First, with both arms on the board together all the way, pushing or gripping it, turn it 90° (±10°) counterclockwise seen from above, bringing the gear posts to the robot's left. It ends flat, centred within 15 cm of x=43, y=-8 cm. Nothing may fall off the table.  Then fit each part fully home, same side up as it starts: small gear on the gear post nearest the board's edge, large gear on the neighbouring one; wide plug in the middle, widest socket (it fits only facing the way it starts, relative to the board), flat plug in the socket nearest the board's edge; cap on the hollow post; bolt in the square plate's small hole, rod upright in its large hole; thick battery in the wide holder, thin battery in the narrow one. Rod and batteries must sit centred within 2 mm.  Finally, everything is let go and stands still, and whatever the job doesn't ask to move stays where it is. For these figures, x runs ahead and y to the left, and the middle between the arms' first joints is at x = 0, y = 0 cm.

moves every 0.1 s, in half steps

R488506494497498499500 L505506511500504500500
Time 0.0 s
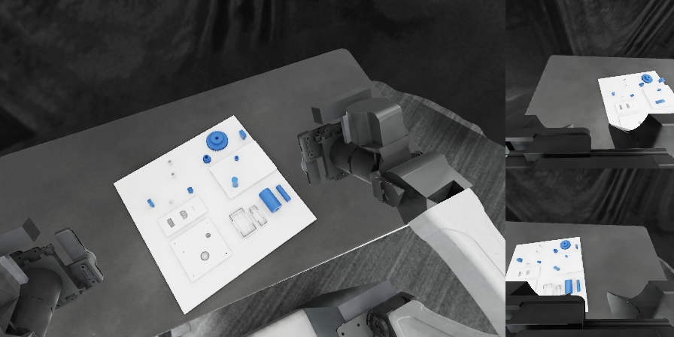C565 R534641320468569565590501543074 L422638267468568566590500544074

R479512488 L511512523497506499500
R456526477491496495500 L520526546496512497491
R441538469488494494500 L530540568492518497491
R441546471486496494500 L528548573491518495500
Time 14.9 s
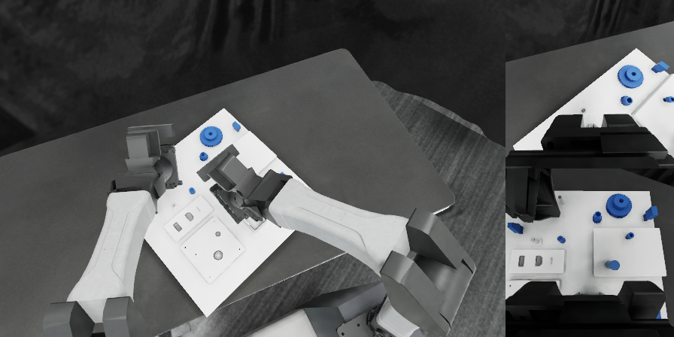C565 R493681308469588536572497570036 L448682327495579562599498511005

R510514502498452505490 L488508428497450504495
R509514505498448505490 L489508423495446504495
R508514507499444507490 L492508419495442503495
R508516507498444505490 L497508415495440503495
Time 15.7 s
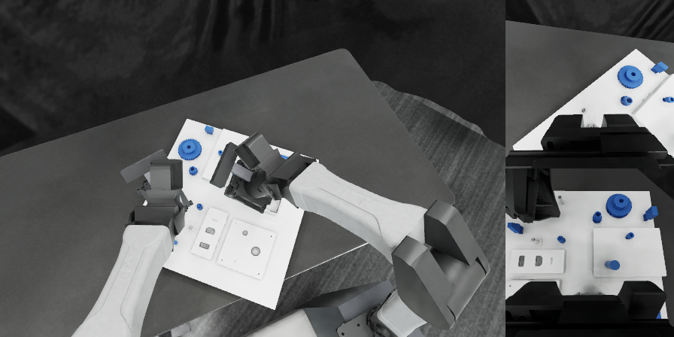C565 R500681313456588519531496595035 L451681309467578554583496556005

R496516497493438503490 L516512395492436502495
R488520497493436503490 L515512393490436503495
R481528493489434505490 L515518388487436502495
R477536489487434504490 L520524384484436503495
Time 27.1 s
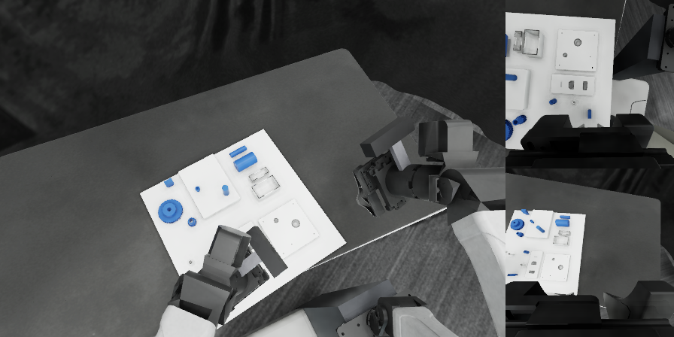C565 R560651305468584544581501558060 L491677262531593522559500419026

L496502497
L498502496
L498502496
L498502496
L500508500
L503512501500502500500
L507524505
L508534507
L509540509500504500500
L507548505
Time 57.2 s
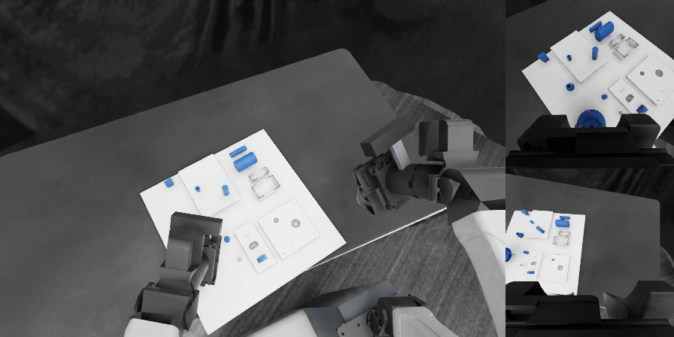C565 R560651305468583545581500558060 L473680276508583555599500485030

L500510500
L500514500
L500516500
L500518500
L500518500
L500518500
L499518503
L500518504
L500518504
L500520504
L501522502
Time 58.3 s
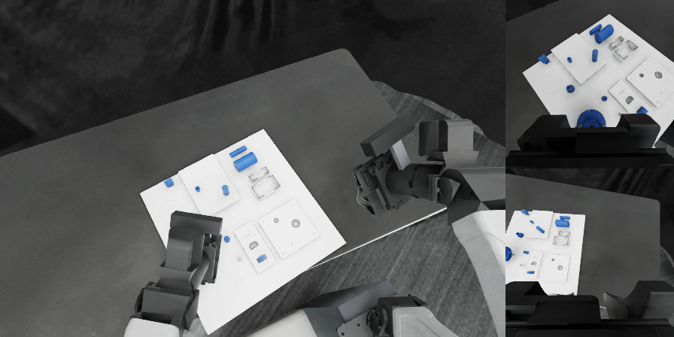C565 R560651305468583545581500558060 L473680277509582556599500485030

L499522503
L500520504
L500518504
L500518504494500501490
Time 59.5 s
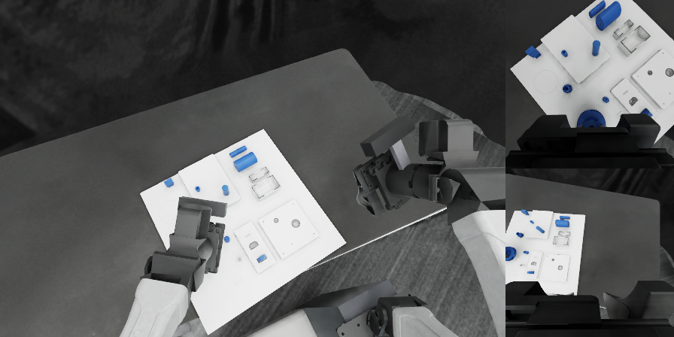C565 R560651305468583545581500558060 L473682278506591540599500485030

L498512496489500501490
L498512496492500502490
L498512496494500501490
L498512496494500501490
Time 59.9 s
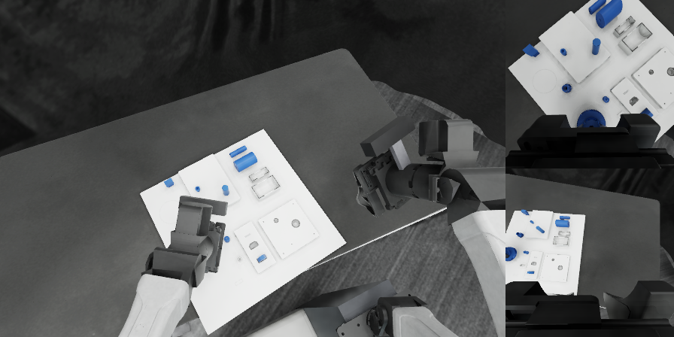C565 R560651305468583545581500558060 L473683278506592539599500485030

L497510499
L497504499
hold
hold
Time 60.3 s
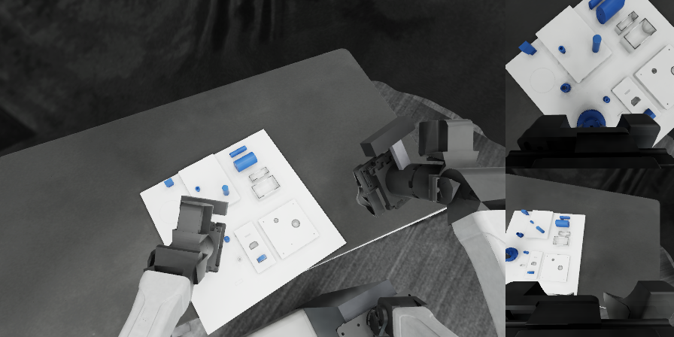C565 R560651305468583545581500558060 L473684278506593537599500485030

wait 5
L501502502
L500504500
L500508500
L500514500
L502518499
L502524499
L501526497
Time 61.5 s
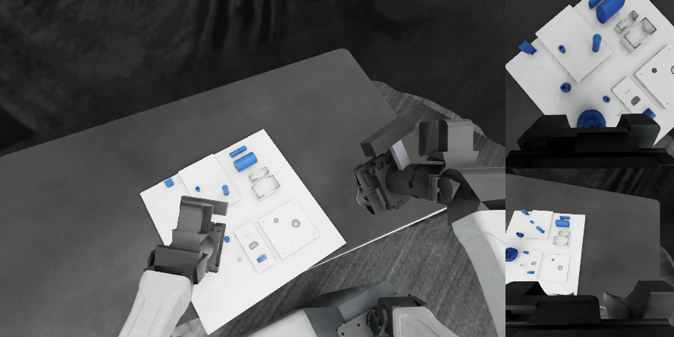C565 R560651305468583545581500558060 L473684278506593537599500485030

L499528498
L500528496
L500526496
L500524496
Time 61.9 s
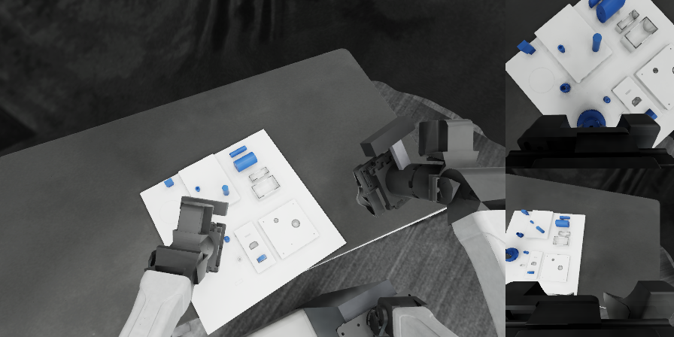C565 R560651305468583545581500558060 L473685278506593537599500485030

L498522496
L498522496
L500518496
L502510499
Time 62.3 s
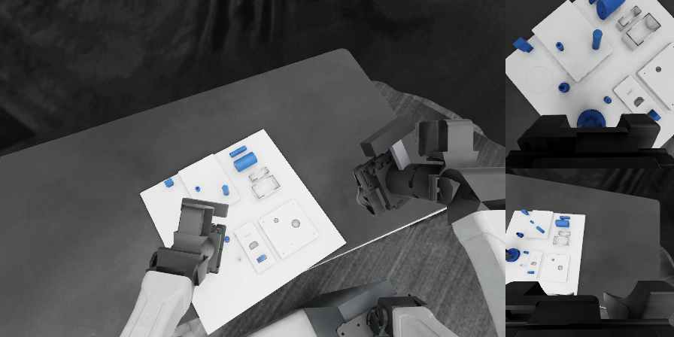C565 R560651305468583545581500558060 L473687278506593537599500485030

L499508498
L499506498
L499506498500500500514
L499506498
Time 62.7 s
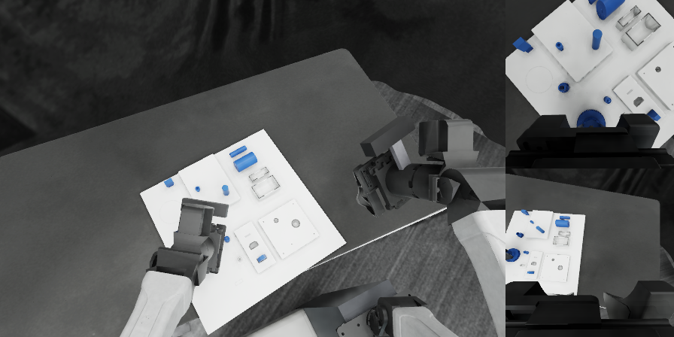C565 R560651305468583545581500558060 L474687278507593537599499484037

L499504498500500500519
L495504498499500503505
L495502498499500503507
L493500499
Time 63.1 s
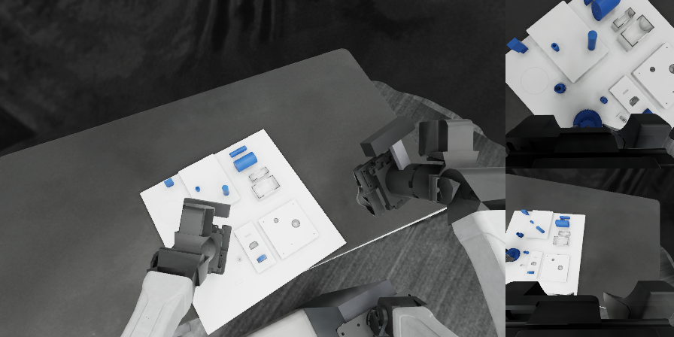C565 R560651305468583545581500558060 L475686278509592537599497483049

L493498499
L491498500
L491490500
L491480500
L486466509498496505500
L481450516498496505500
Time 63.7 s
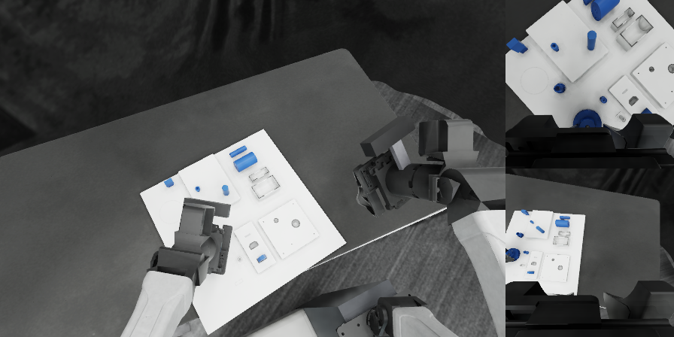C565 R560651305468583545581500558060 L475685278509593537598497483051

L466444541500490504492
L454450558500486504492
L452466548498486505495
L454480538494488505493
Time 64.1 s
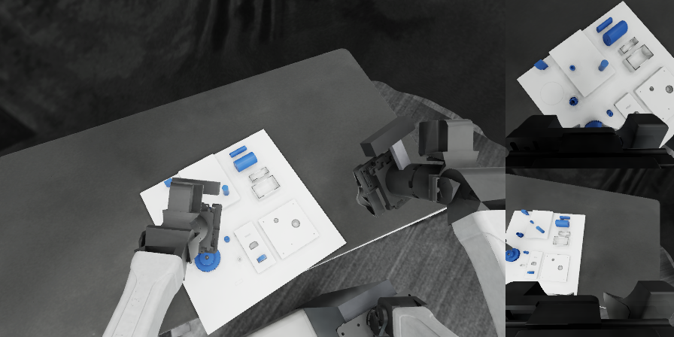C565 R560651305468583545581500558060 L471679288507591540599497489039

L461486525492490506487
L464486526494492505500
L465484524496492506500
L468484520496492506500
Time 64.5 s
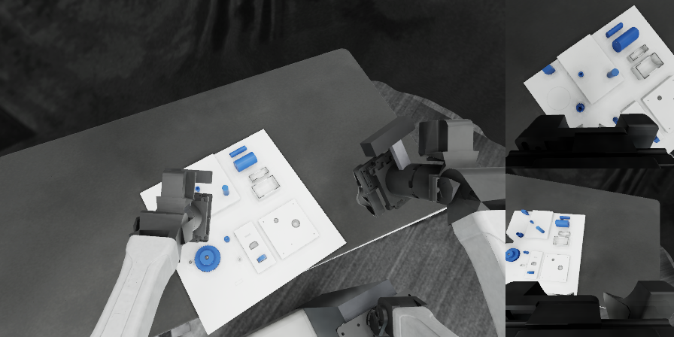C565 R560651305468583545581500558060 L468679293506592539600497492032

L470484517496494506500
L476484509496494506500
L475486508496494506500
L475486508496494506500
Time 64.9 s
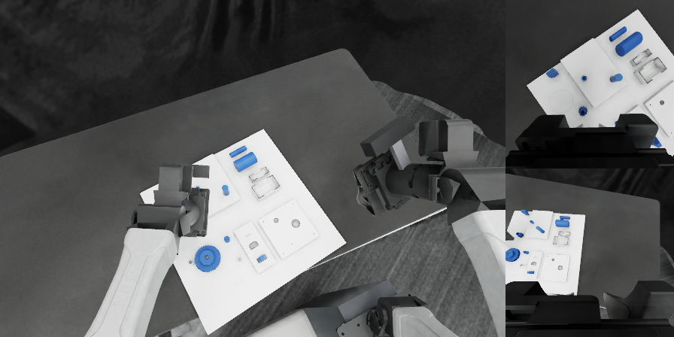C565 R560651305468583545581500558060 L467679295505592539600497494032

L473486513498494505500
L471486514498494505500
L475486508498494505500
L479486503498496505500
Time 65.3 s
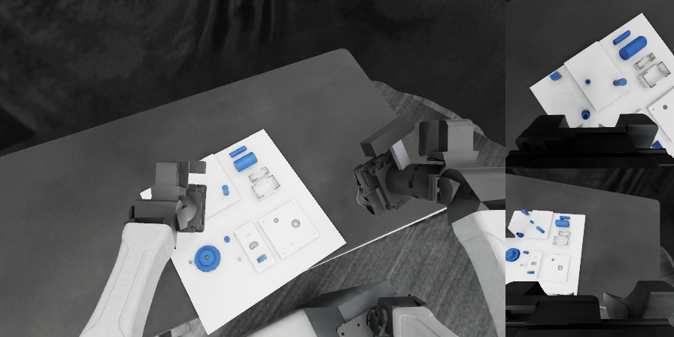C565 R560651305468583545581500558060 L465679297505592539600497495032

L482486500496496506500
L482486500496496506500
L482486500498496505500
L484486499498496505500
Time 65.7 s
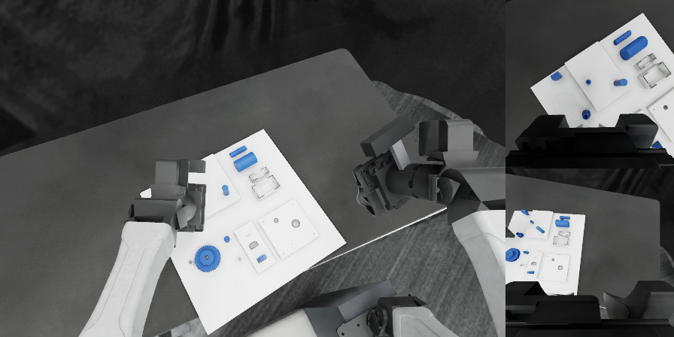C565 R560651305468583545581500558060 L465679297504592539600497496032

L486488498
L488490499
L493494499
hold
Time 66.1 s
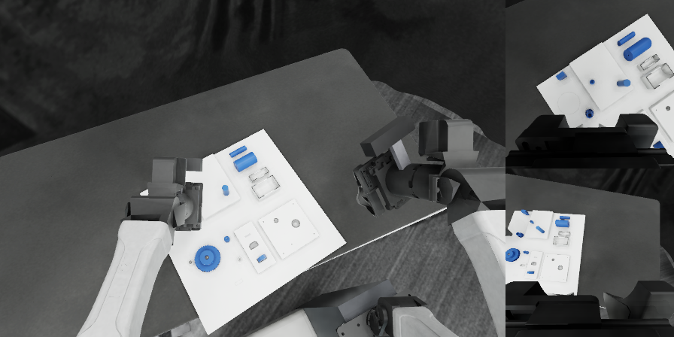C565 R560651305468583545581500558060 L463678297502592538600499497032

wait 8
L501504506
L500510509
L500520513
L499530516
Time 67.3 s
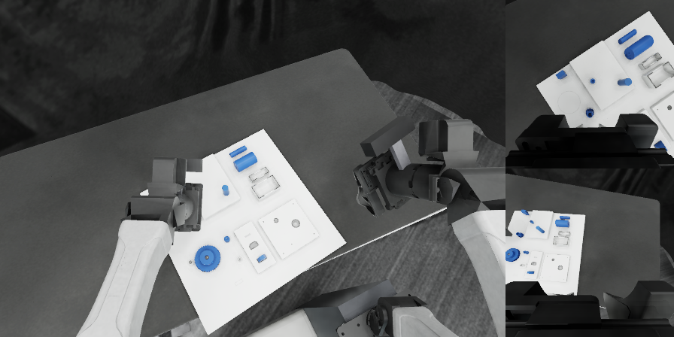C565 R560651305468583545581500558060 L463679297501593537600500497032

L499532521
L499530521
L498526519
L500526518
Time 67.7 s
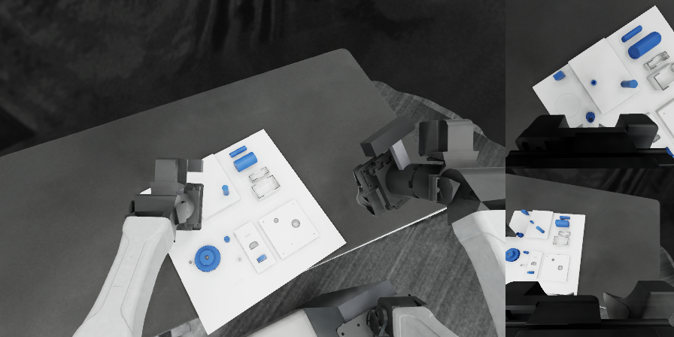C565 R560651305468583545581500558060 L462682298501593537600500497032

L501528515
L501530511
L500532504
L501528502
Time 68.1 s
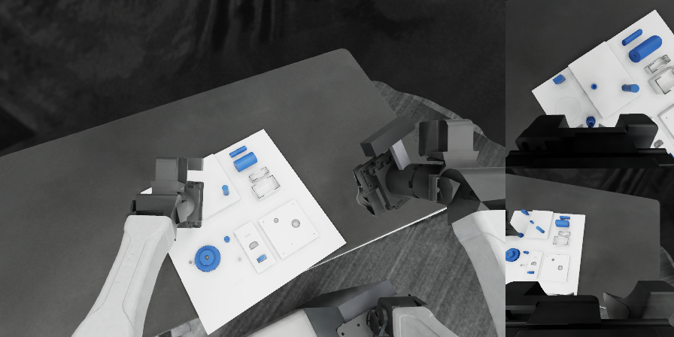C565 R560651305468583545581500558060 L462683300501592539600500497032

L501526497
L500526496
L499526494
L501526493
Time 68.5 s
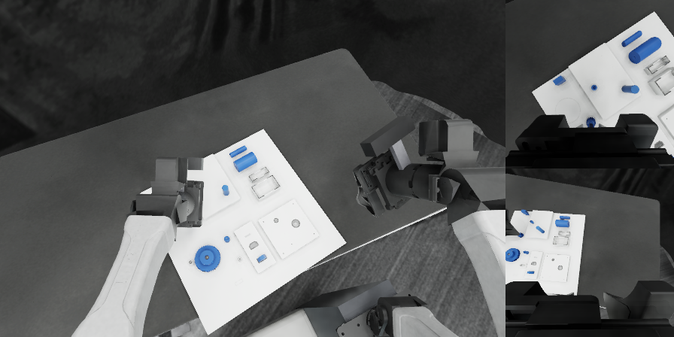C565 R560651305468583545581500558060 L462683301501592539600500497032

L501526493
L501522493
L502512499
L501504502500500500468
